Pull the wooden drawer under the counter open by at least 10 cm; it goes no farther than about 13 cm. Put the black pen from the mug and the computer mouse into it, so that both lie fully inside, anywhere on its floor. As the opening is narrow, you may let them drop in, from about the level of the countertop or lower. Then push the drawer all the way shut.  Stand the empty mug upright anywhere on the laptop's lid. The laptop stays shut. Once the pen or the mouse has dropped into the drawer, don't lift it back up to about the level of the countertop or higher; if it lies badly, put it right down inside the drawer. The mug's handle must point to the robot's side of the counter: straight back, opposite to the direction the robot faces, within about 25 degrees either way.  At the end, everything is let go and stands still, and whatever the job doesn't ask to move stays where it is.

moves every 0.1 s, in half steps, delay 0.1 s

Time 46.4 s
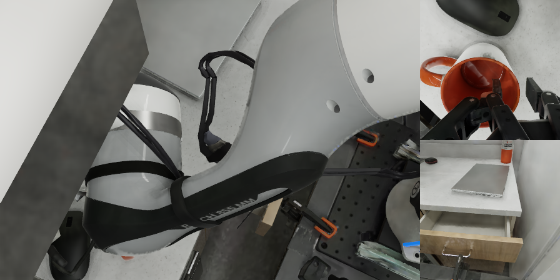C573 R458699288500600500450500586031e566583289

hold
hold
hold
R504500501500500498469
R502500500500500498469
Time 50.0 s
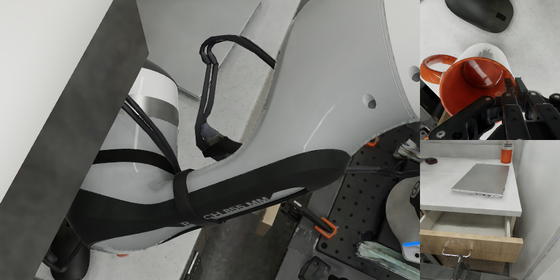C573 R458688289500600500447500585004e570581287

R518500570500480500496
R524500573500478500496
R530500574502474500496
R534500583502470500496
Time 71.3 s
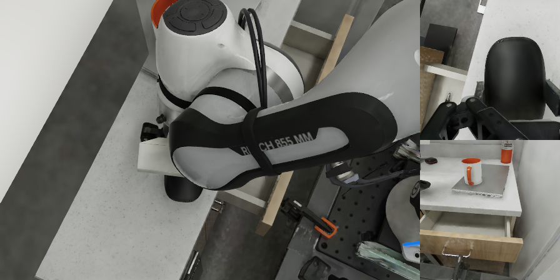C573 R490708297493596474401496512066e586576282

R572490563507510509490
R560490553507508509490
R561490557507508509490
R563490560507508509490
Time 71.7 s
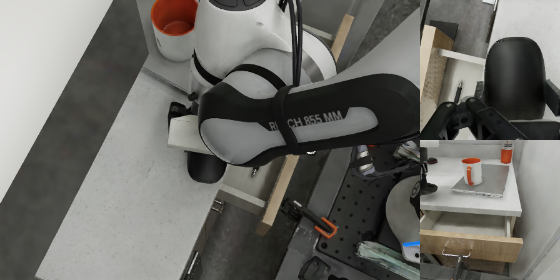C573 R499708305490596474402494517066e593576280

R570490567507510509490
R555492556507508507490
R555490558507510507490
R556492563507510507490
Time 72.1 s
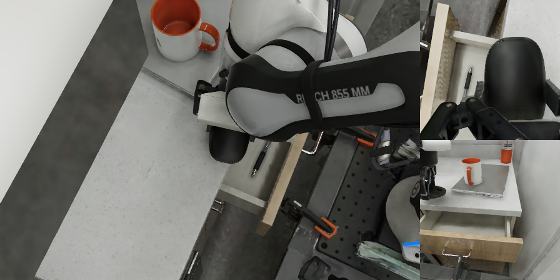C573 R508708313487596475403492521066e598575278

R563492572507510507490
R552492562507508507490
R554492564507508507490
R555492568507508505490
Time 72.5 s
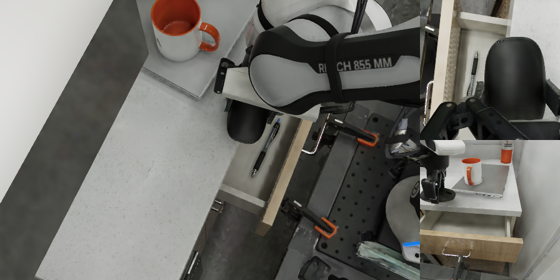C573 R516708321483596476404490527066e602576277

R562494578507508505490
R553494566508506503490
R555494568508506503490
R557494569508506503490
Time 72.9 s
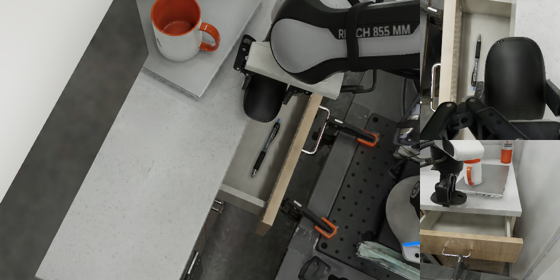C573 R523708331479595477406487532066e604576277

R564494578508506503490
R554496564506504501490
R553498566506506501490
R555502566506506501490
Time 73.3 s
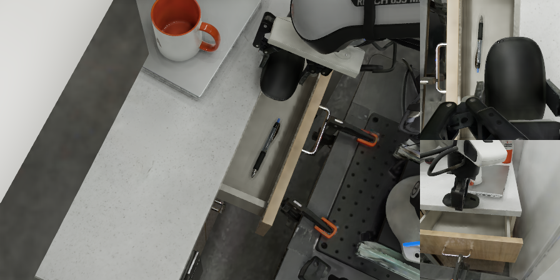C573 R530708339477595479408485535066e605576277

R558506573506506501490
R552506566504506501490
R537522553
R525534543
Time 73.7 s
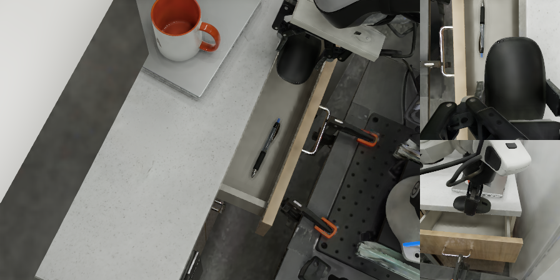C573 R538708348473594481410482540066e605576278

R516542535505498497490
R511542532505498497490
R507536530
R503528527
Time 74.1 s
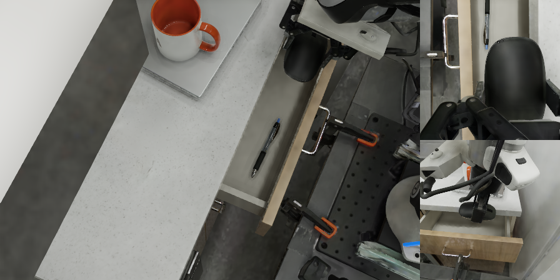C573 R541713350474595481410483540066e602575282

R501524527
R499520526
R498520526
R498520526
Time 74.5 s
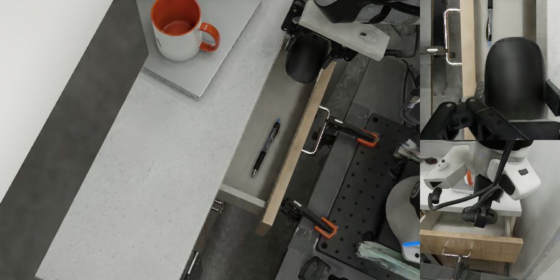C573 R543717351474595481410484540066e600575286

R496514524
R494510521
R495504519
R493502517
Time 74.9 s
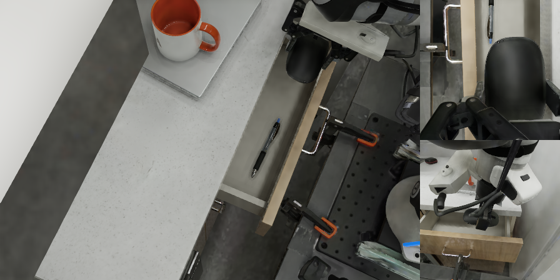C573 R543719352474595481410484540066e598576288

R493500517
R493500517
R493502515
R496502510
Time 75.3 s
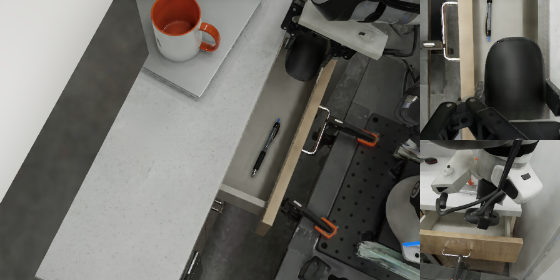C573 R543719353474595482410483540066e598576288

R499502506
hold
hold
hold
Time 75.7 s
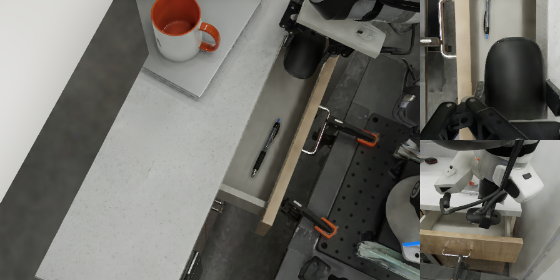C573 R542719355475595483410483539066e597576289

hold
hold
R500500498500502500517
R500500498500502500517
R500500498500502500517
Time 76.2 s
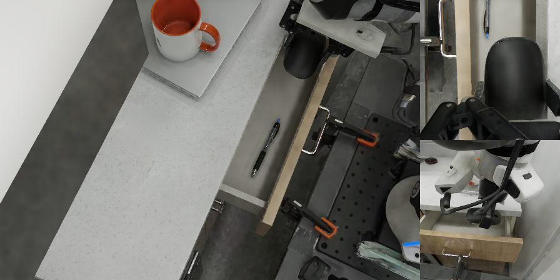C573 R542719355475595483410483539069e597576289

R500500498500502500511
hold
hold
hold
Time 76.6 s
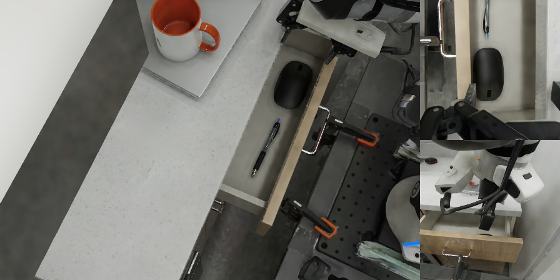C573 R542719355474595483410483539083e597576289

hold
hold
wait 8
R526486488498490502460
R552476479493480505460
